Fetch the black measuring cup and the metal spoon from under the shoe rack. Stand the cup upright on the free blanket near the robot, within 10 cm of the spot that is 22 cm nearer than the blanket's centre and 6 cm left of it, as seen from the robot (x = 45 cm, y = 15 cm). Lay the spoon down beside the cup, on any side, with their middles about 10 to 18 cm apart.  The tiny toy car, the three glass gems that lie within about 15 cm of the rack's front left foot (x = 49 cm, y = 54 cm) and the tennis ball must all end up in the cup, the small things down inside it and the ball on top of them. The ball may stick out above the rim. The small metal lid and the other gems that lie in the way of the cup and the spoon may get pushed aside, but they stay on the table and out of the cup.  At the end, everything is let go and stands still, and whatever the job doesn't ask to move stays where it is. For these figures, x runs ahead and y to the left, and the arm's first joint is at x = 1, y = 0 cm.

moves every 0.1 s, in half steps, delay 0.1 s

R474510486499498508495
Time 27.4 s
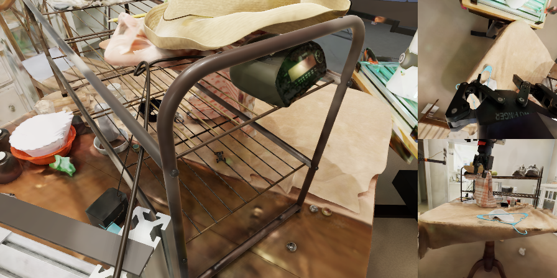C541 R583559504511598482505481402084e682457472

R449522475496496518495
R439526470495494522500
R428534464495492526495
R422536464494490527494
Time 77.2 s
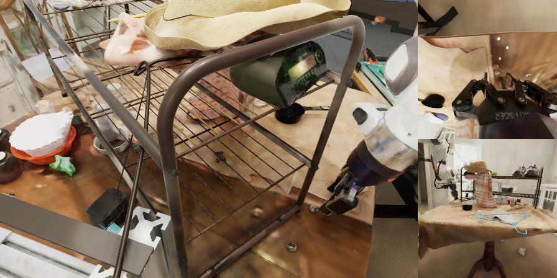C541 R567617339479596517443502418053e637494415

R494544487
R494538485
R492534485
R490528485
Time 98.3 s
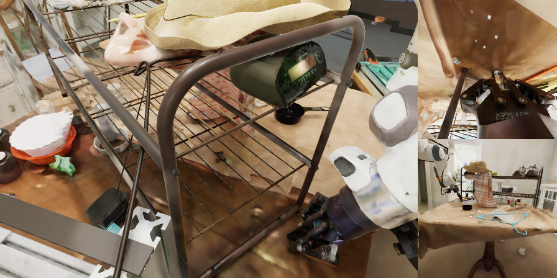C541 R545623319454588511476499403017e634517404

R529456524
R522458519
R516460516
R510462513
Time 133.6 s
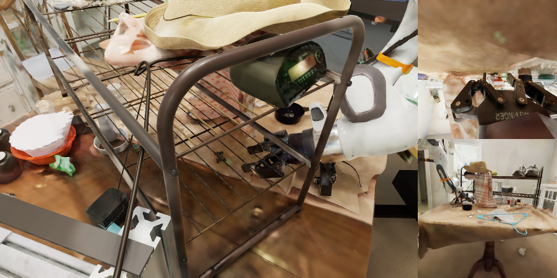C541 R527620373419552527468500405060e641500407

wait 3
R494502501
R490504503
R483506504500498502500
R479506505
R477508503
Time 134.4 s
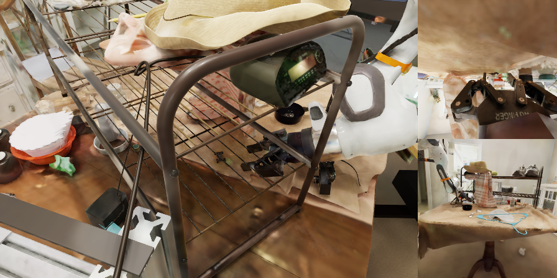C541 R527619374419552527468501405060e641500407

R476510501
R474512499
R472514496
R469514494
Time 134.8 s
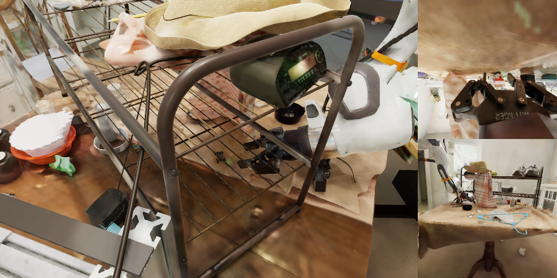C541 R525619376419551528468501405060e640500408

R469516492
R469520490
R467522490
R467524490498496502500
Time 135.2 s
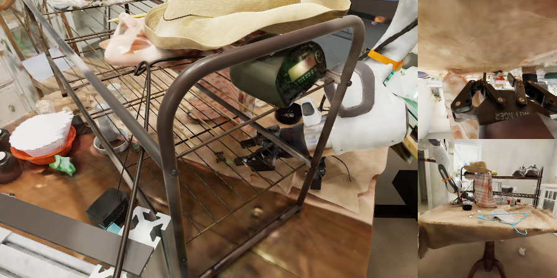C541 R523619378419551529467501406060e639500408

R465524489
R470524486
R468522486
R467522488
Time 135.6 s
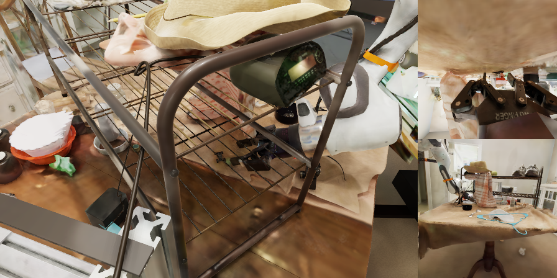C541 R521619379418550529467501406060e637502408

R465522487
R465522489
R465522489
R465520489
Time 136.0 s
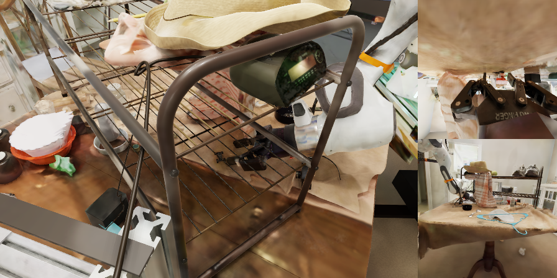C541 R518620379418550529467500406060e636503409

R463520489
R468520486
R468520486
R467520488
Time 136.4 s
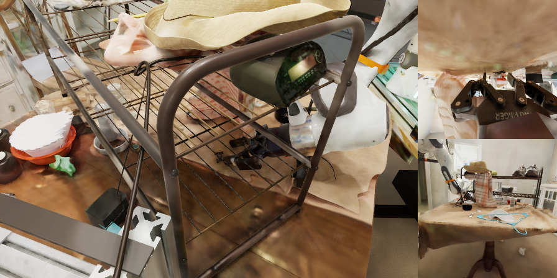C541 R516620380418550529467500406060e635504409

R465520489
R463518489
R461518491
R461518489
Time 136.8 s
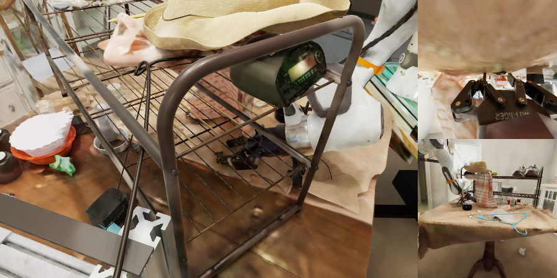C541 R514620381418550529466500406060e634505409

R465518487
R472516486
R476516485
R480514483
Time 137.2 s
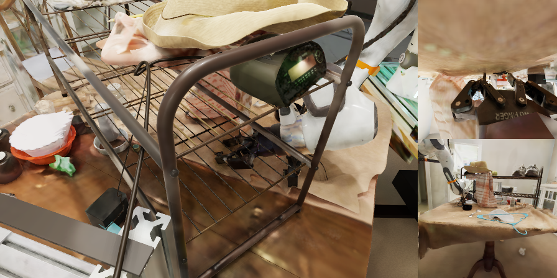C541 R512621382418550529466500406060e633506410

R480514483
R482514484
R484514486
R487510490
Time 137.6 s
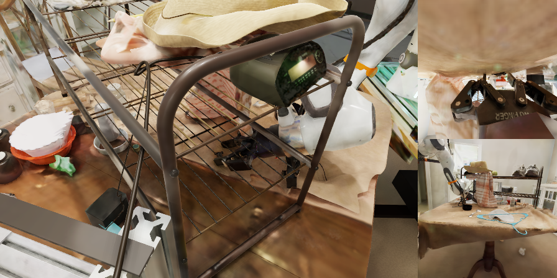C541 R511622380418551527468500405060e632508410

R493506493
R499502496
R504500499
R506498501
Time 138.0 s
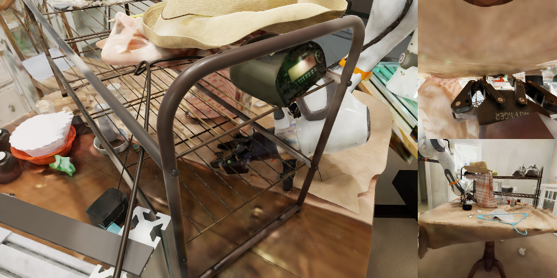C541 R508623379417550526470500405060e631510409

R508498501
R508500503
R505500505
R505500507
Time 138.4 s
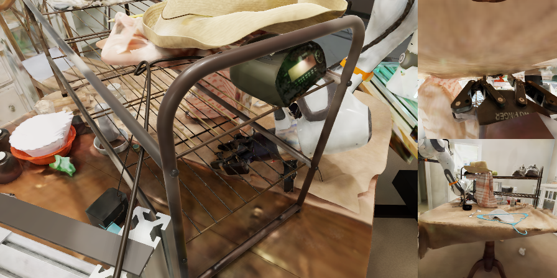C541 R509623379418550526469499405060e632510409

R505500507
R505500507
R505500505
R504498503
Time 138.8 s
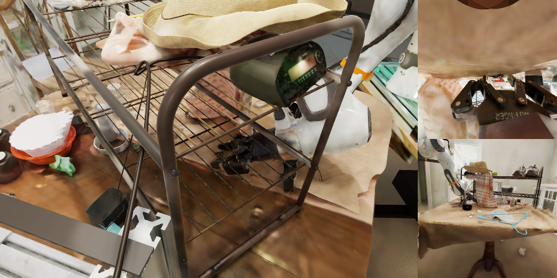C541 R509623379418550526469500405060e632510409

R504496503
R502496500
R502496500
R502494500500500500494
R502494500500500500494
R502494500500500500490
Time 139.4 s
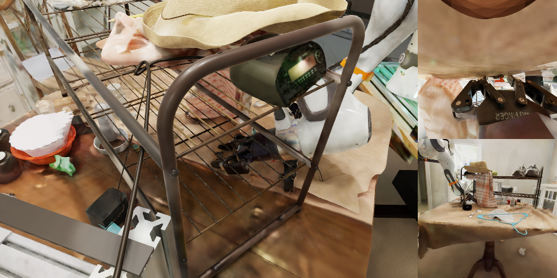C541 R509623379418550527469500405055e632510409

R504496501500500500494
R502498500500500500490
R502500500500500500494
R502500500500500500489
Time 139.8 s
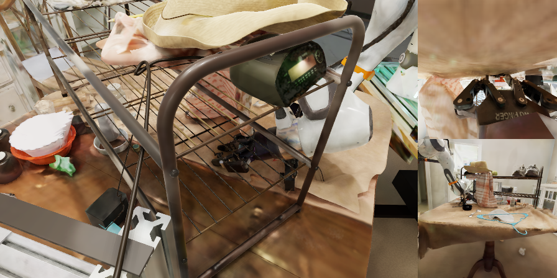C541 R509622379418550527469500405046e632509409

R500500500500500500491
R500500500500500500483
R500500500500500500483
R500500500500500500483
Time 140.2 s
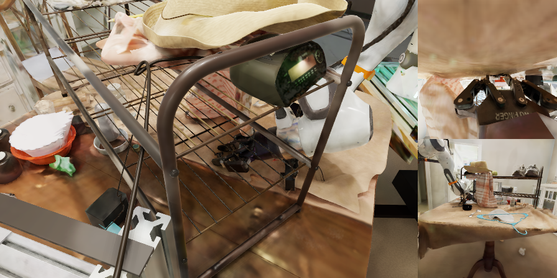C541 R510622379418551527469500405045e632509409

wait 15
R508500497
R515500494
R521500493
R517500494
R519498494
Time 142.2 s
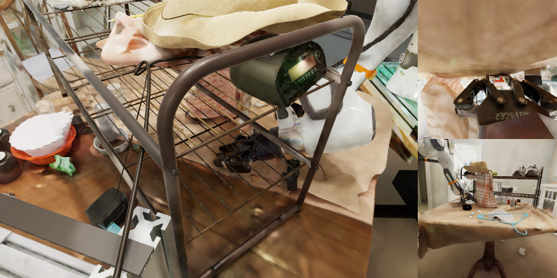C541 R511622379418551526469500405045e633508409

R519498496
R521498497
R519498496
R514498500
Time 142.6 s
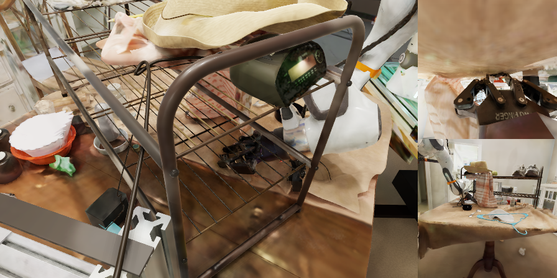C541 R513622378418552526470500405045e634507408

R508498501
R504498503
R501498504
hold
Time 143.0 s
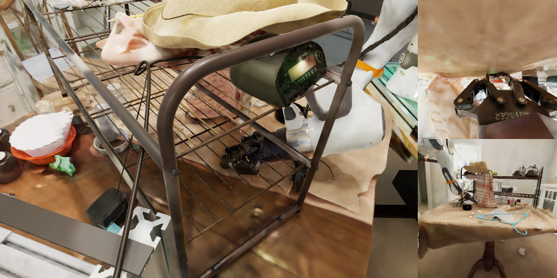C541 R515622377418552526470501405045e634507408

hold
hold
hold
hold
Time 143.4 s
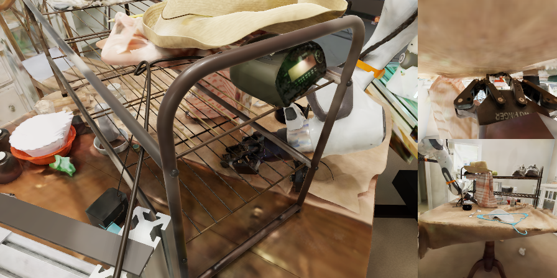C541 R515622378418551527469500405045e635507408

hold
hold
R521498491
R543498483
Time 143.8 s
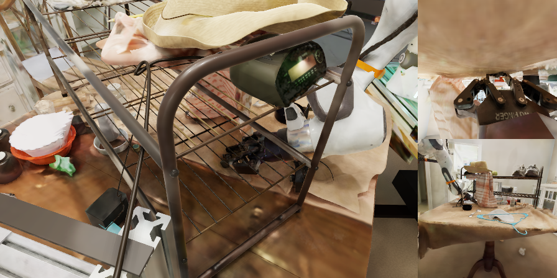C541 R515622378418551527469500405045e635506408

R567498481
R583496483
R595494502499500494490
R598494523497500492490
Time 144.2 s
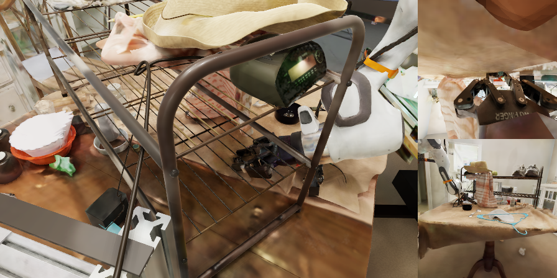C541 R523622374418550526469499405045e639504406

R573494530497500492490
R568492547498500488490
R567490555496498485490
R558492550496498485490
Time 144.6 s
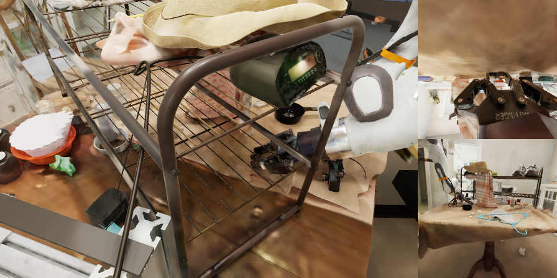C541 R535622378419553526470500405045e644497407

R560492548494498485490
R557494544494498485490
R551496539494498485490
R544498534494498487490
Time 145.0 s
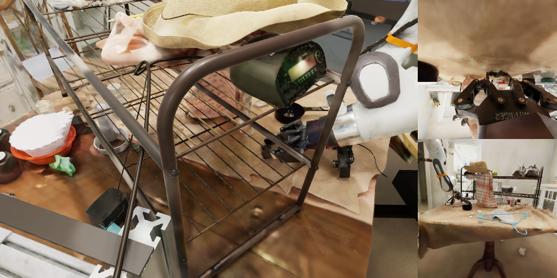C541 R543621385421557525470501405045e646490411

R533498527493498489490
R525498522493498489490
R520500519493498491490
R516500516495498491490
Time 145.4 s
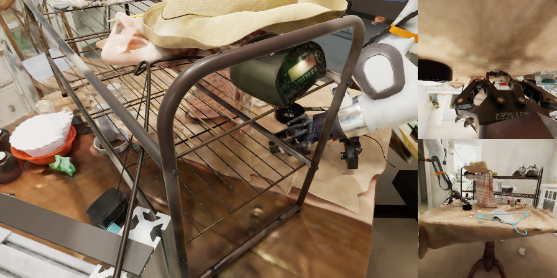C541 R548620389423559524471501404045e647486414

R514500516495498491490
R514500514495500491490
R512500514495500491490
R511502511495500491490
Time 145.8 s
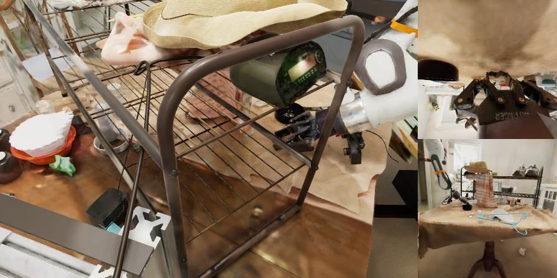C541 R550620391424561523471501404045e648484416

R505502507495498493490
R501502504495498493490
R498502502495500493490
R498502502495500493490
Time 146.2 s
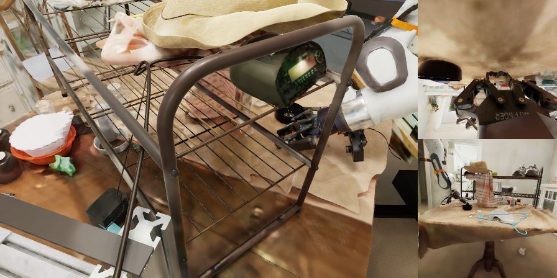C541 R552620392425561523472501404045e649482417

R496504501497500494490
R496504501497500494490
R496504501
R496502499
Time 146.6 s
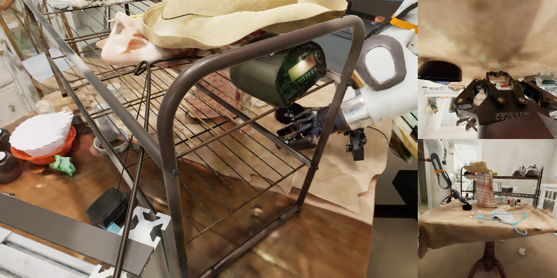C541 R552620393425563522472500404045e649482417

R496500499
R496500497
R496500497
R496500497
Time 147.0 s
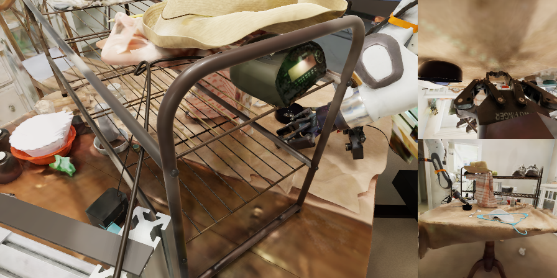C541 R552620393426564522471499404045e648482418

R496500497
hold
hold
hold
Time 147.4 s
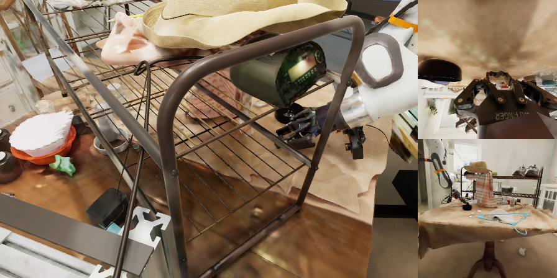C541 R551620393426564522472500404045e648482418

hold
hold
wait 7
R507482509498502498490
R514460520497504494490
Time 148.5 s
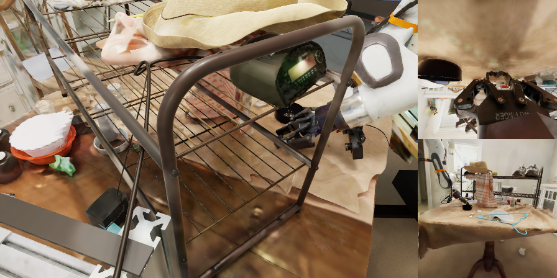C541 R551620393426564522472500404045e648482418

R525434542496506487490
R536412561492506481490
R548418583491508479490
R558430596491508479490
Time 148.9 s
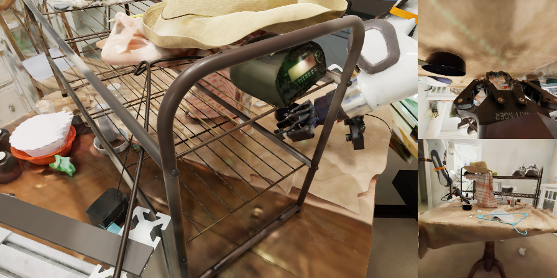C541 R552614396431568523469500405045e649477423

R557452586492506483490
R563470587494506483490
R563482587494506481490
R557488576494506483490
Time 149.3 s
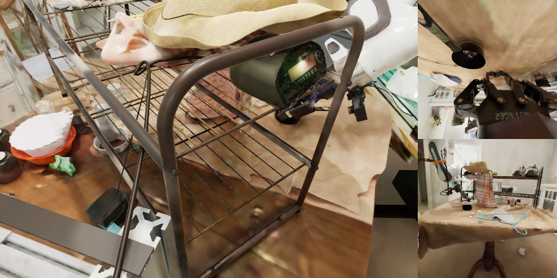C541 R556607408438575522465500406045e652469435

R555494576494506485490
R551498571494504485490
R548502563494504487490
R540514548495502491490
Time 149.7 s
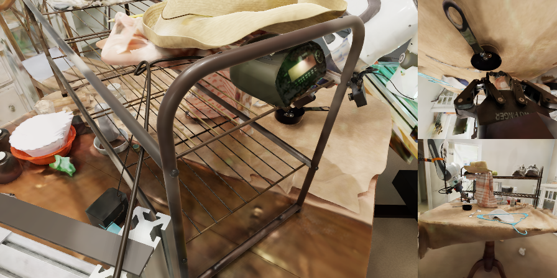C541 R561608419444580522463500407045e654466442

R532520532497502494490
R526526520
R521524513
R515526508
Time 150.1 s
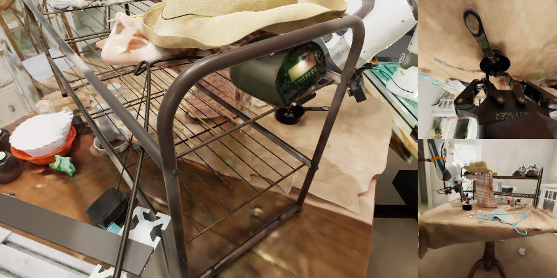C541 R564610423448582522462500407045e654466444

R513528508
R511528506
R507528505
R504528503
